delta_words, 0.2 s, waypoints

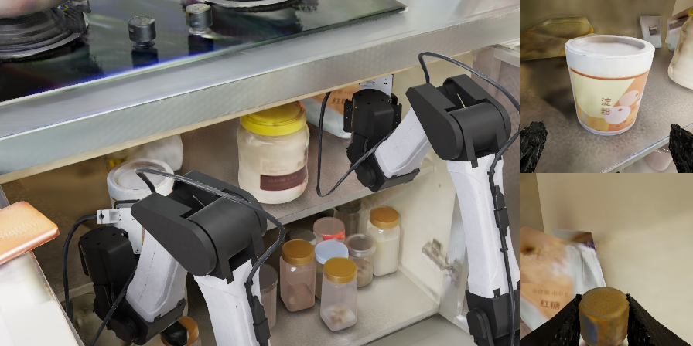R 208 715 1385, 24 -8 97, 97 -1 -24, 33. L -214 785 1050, -1 12 99, 100 -2 1, 94. Camera 861, -1 54 84, 100 2 0

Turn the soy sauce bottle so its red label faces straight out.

R right 17 up 2 away 2 tipnear 1 cw 16 close 11 L right 0 open 1
